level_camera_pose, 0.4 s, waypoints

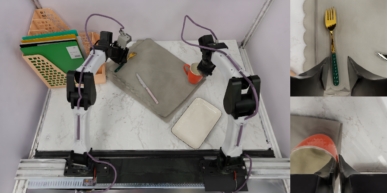R 287 856 613, 26 90 34, 78 1 -62, 6. L -144 879 744, 49 69 54, 73 2 -69, 34. Camera 950, -2 87 49, 100 2 0
R572714403526590534578501438006 L464720436549569554573502431034

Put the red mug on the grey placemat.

R573715405526589537577504436000 L464720436548569554573503432035
